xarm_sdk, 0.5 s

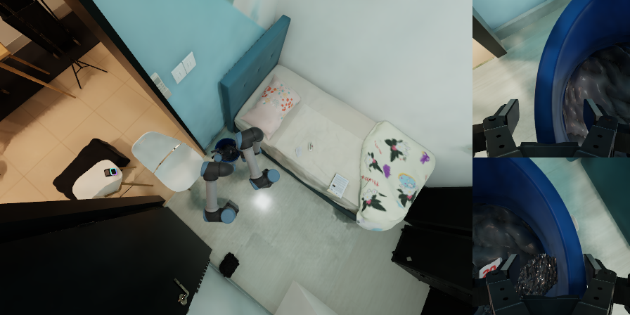R 504 -272 278, 37 -11 -92, -28 -96 0, 60. L 573 -23 275, 36 -11 -93, -28 -96 0, 61. Camera 113 84 1964, 17 -15 -97, -65 -76 1
right.set_servo_cartesian([503.7, -272.5, 278.1, -179.8, -22.4, -16.6])
right.set_gripper_position(598)
left.set_servo_cartesian([573.1, -23.1, 274.7, -180.0, -22.0, -16.5])
left.set_gripper_position(609)

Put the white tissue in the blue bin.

right.set_servo_cartesian([494.7, -270.7, 297.7, -179.9, -22.3, -16.6])
right.set_gripper_position(663)
left.set_servo_cartesian([565.8, -20.1, 293.9, -180.0, -22.0, -16.5])
left.set_gripper_position(657)
